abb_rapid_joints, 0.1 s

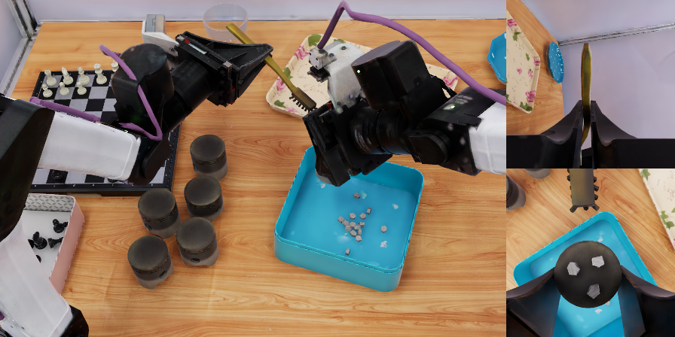R joints 43 81 55 -15 1 2, 283 -43 135, 56 50 -66, 66 -75 0, 56. L joints -22 92 39 55 12 -81, 397 65 219, 83 -56 3, -11 -12 99, 7. Camera -245 9 765, 62 8 -78, 6 -100 -5
T_ROB_R: MoveAbsJ [43.4,80.9,54.5,-14.8,1.2,1.5], vmax, fine, tool0;
T_ROB_R: g_MoveTo 55.7;
T_ROB_L: MoveAbsJ [-22.4,92.4,38.8,55.5,11.6,-80.9], vmax, fine, tool0;
T_ROB_L: g_MoveTo 6.8;

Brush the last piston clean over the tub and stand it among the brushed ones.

T_ROB_R: MoveAbsJ [43.6,81.5,54.2,-12.5,2.5,2.0], vmax, fine, tool0;
T_ROB_R: g_MoveTo 40.2;
T_ROB_L: MoveAbsJ [-23.0,93.9,38.6,57.0,11.2,-80.9], vmax, fine, tool0;
T_ROB_L: g_MoveTo 0.0;
